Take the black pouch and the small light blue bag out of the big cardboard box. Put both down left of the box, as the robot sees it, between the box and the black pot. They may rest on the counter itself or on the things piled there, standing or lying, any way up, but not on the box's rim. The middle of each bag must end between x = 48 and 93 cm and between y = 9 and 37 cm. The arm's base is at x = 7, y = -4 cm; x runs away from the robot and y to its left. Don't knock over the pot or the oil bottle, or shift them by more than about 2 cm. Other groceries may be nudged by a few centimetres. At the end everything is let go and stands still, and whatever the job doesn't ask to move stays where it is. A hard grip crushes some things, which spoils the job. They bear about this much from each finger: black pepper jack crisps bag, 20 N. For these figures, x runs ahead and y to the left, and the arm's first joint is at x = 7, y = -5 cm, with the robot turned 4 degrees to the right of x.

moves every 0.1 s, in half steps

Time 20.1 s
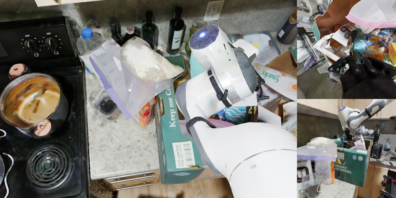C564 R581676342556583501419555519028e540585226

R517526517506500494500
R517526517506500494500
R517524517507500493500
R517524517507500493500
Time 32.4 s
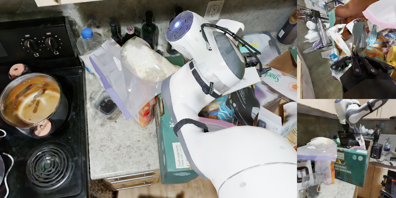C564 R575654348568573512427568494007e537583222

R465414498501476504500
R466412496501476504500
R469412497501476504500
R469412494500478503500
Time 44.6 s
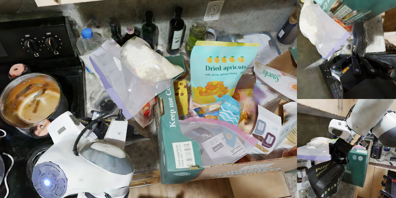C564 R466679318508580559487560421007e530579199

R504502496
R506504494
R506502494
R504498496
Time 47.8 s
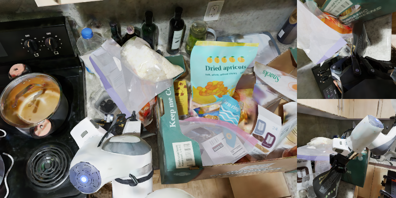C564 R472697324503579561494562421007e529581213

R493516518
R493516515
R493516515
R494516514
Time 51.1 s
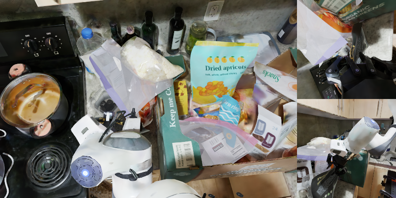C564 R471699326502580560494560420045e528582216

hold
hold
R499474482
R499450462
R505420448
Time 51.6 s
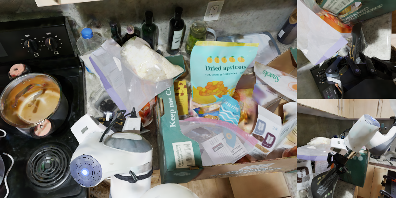C564 R471697324502581559493559420045e529581212

R513400438501504499500
R532398447497518500500
R550404457493534498500
R566408470487542498500
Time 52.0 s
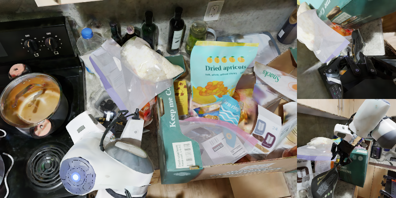C564 R475682318507582557484557419044e532579197

R570410480484546501500
R574412490483548502500
R574412499483548502500
R578420506482548501500
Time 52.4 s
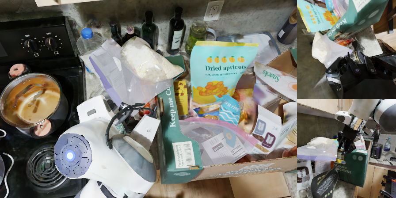C564 R488669316518587546463550422044e536579188

R579428510480550502500
R582440516484548504500
R582450521489546505500
R573462521491540505500
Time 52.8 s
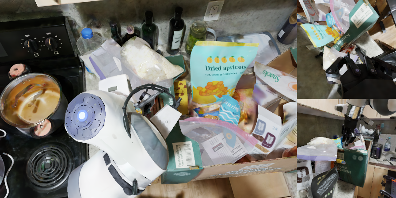C564 R501660316524591535445542428044e537579187

R575470523493540504500
R579474524493542504500
R577478526496542504500
R581482530494542506500
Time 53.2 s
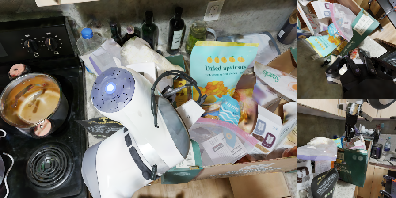C564 R513656318527592527432538437044e537579188

R584488533493544504500
R581492536493542504500
R583498540493542504500
R584502544493542504500
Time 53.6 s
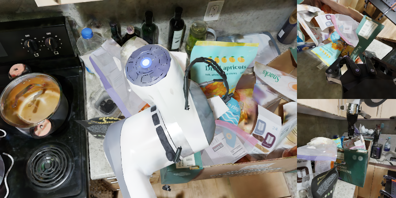C564 R526655320528594520421534449044e538579191

R581504544493540504500
R582510548493538501500
R582514551493534501500
R584518553494532500500
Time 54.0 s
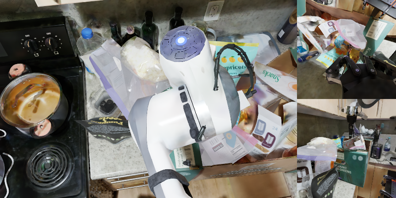C564 R539656325528595514413531461044e538579197

R563516545494526500500
R561520547494526500500
R564522549494526500500
R572526552494528500500
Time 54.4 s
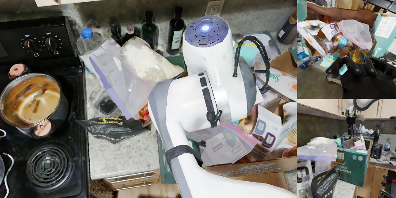C564 R549659329527596510410529468044e538579203

R563524548494524500500
R557522545494522500500
R547520543496520498500
R542516540496518498500
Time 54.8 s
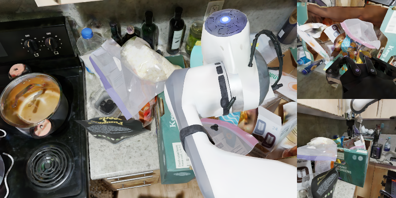C564 R558662333527596506407528474044e539580210

R537514536496518498500
R532512533496516498500
R528512529497516497500
R523510527497514497500
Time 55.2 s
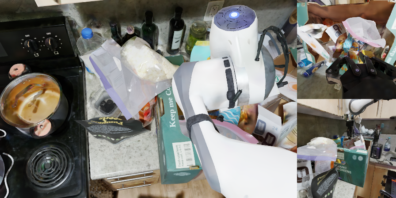C564 R562664336527596504406527478044e539581214

R521510524497514497500
R521508524497514497500
R522510523496514498500
R518508522496512498500
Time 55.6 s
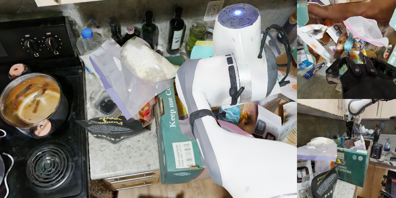C564 R565665337527596504406527480044e540581215

R515506519497510497500
R510504516497510497500
R507504516497508497500
R505502514497508497500
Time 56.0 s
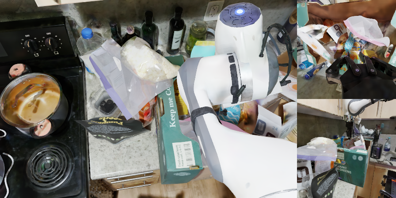C564 R565665338527596503406527481044e540582217

R505504514497508497500
R505504514497508497500
R504504510499506499500
R504502507
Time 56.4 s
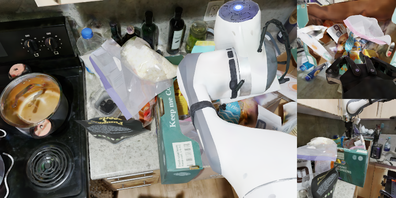C564 R566666339527596501405527484044e540582219

hold
R501496499
R499496496
R499496496
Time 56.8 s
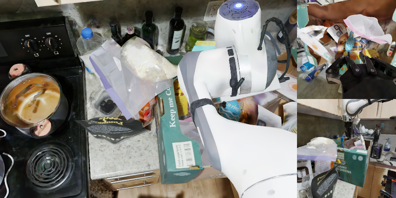C564 R566666340527596501405527484044e540583220

R499498496
R500498494
R500498494
R500498494
R500498494
R517524498499500496500
R534548504496502493500
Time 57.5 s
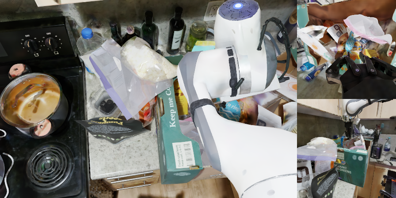C564 R567666339528596500405527484044e540583221

R547570508495504491500
R552586517495504489500
R555596525495504489500
R557598528497504489500
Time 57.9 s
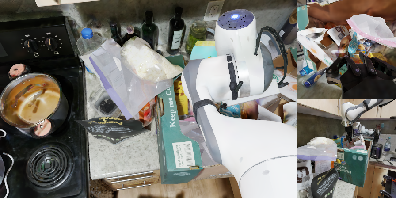C564 R574676339532595495406531486044e541585225

R545578526499504490500
R545578524499502493500
R542574521497502494500
R541574519496500496500
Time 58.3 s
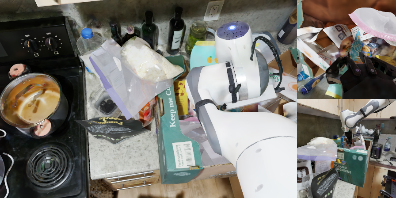C564 R579687340535593492407533486044e542588232

R535558519
R529554519497500497500
R525546520
R524542522499498496500
